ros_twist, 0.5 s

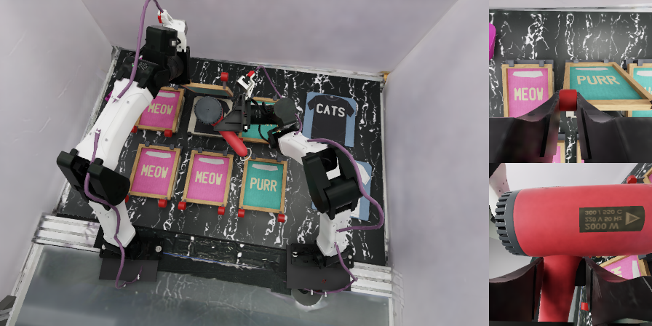R 348 38 217, -7 99 10, 39 12 -91, 54. L 522 158 219, 74 -6 -67, -8 -100 0, 20. Camera 38 -43 856, 30 0 -95, 4 -100 1

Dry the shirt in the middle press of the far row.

right_twist: {linear: {x: 0.012, y: -0.027, z: 0.000}, angular: {x: -0.01, y: 0.06, z: 0.00}}
right_gripper: {position: 0.035}
left_twist: {linear: {x: 0.000, y: 0.000, z: 0.000}, angular: {x: 0.00, y: 0.00, z: 0.00}}
left_gripper: {position: 0.017}
